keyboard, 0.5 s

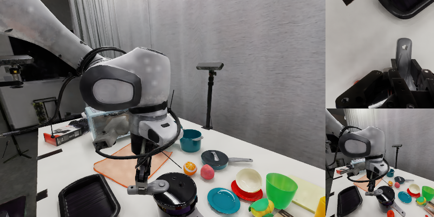R -77 323 352, -17 99 1, 1 0 100, 26. Camera 452, -2 29 96, 100 7 0

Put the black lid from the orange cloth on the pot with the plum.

> d3 f12 w4 x26
